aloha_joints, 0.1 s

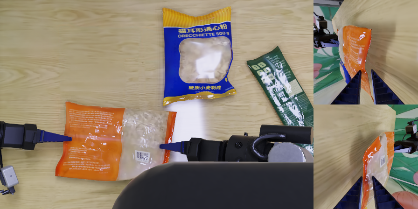R joints 9 -20 17 -105 -74 63 93, 212 0 37, 7 85 -52, 4 52 86, 23. L joints -7 51 -17 -67 117 81 -58, 232 235 38, -7 -85 -52, 5 51 -86, 23. Camera 142 22 870, 20 0 -98, -1 -100 0
[-0.123, 0.886, -0.298, -1.166, 2.037, 1.418, -1.012, 0.22, 0.160, -0.354, 0.298, -1.828, -1.286, 1.092, 1.618, 0.22]

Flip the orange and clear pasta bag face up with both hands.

[-0.127, 0.884, -0.297, -1.158, 2.040, 1.425, -1.010, 0.00, 0.162, -0.355, 0.295, -1.828, -1.297, 1.093, 1.612, 0.00]
